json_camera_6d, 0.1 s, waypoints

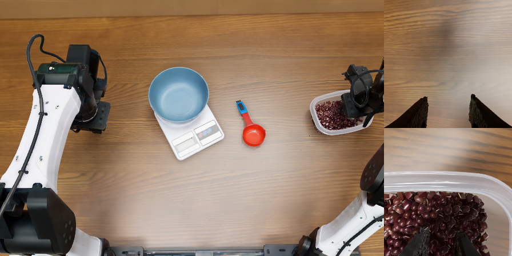R 436 -56 903, -1 11 99, 98 -19 3, 18. L -254 -7 789, -19 32 93, 98 16 14, 33. Camera 904, -2 -34 -94
{"right": {"position": [0.436, -0.056, 0.903], "rotation": [-0.193, -0.975, 0.108, 0.981, -0.191, 0.029], "gripper": 0.018}, "left": {"position": [-0.254, -0.007, 0.789], "rotation": [0.109, -0.934, 0.340, 0.976, 0.165, 0.141], "gripper": 0.033}}

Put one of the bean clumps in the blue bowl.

{"right": {"position": [0.432, -0.036, 0.935], "rotation": [-0.173, -0.968, 0.183, 0.984, -0.161, 0.080], "gripper": 0.019}, "left": {"position": [-0.254, -0.007, 0.789], "rotation": [0.110, -0.932, 0.345, 0.977, 0.165, 0.134], "gripper": 0.032}}
